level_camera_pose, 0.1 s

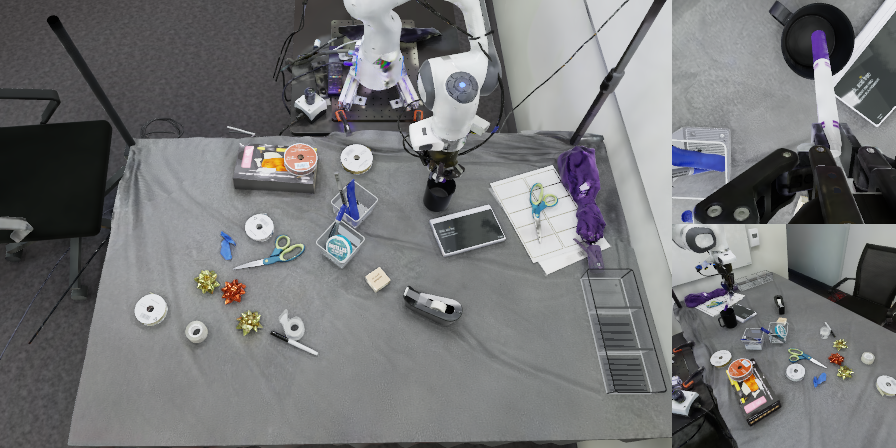R 267 1165 735, 2 100 1, 77 -1 -64, 15. Camera 1392, 0 89 45, 100 0 0
R567791434502600501577499436015

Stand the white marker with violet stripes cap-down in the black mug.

R568801435501600502577500436000
